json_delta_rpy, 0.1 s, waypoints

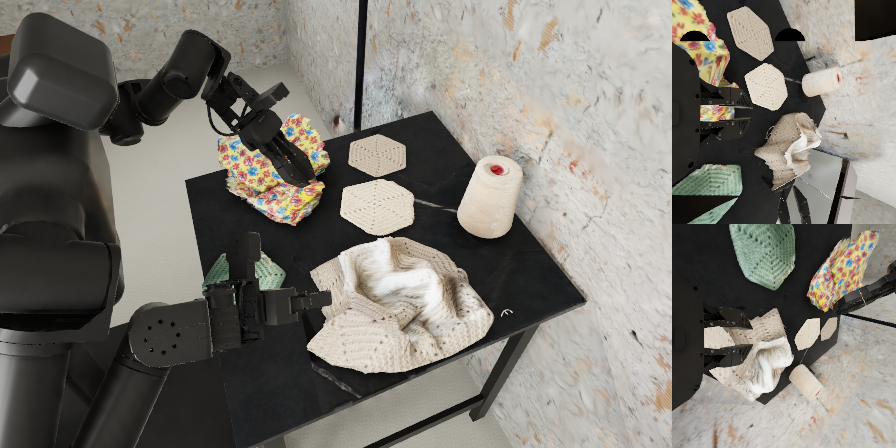R 348 -172 107, 66 33 -68, 72 -53 44, 31. L 423 118 129, 49 -50 -71, -71 -71 1, 21. Camera 194 -668 924, 23 61 -76, 93 -36 0

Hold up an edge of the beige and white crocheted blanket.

{"right": {"position": {"x": -6.5, "y": 77.4, "z": -40.0}, "rotation": {"roll": -9.5, "pitch": 0.0, "yaw": 12.5}, "grip": 0.27}, "left": {"position": {"x": -10.8, "y": -30.1, "z": -36.4}, "rotation": {"roll": 2.8, "pitch": 6.4, "yaw": -8.6}, "grip": 0.18}}
